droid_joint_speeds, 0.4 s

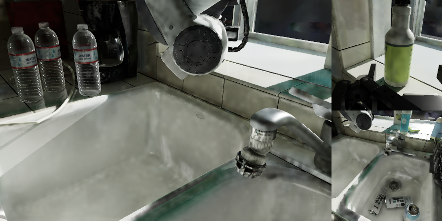R joints -18 19 28 -110 124 140 33, 757 193 196, 74 67 -8, 67 -74 -1, 88. Camera 219 -320 320, 56 71 -42, 78 -62 0

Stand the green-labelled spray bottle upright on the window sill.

[0.00, 0.00, 0.00, 0.00, 0.00, 0.00, 0.00, 0.00]
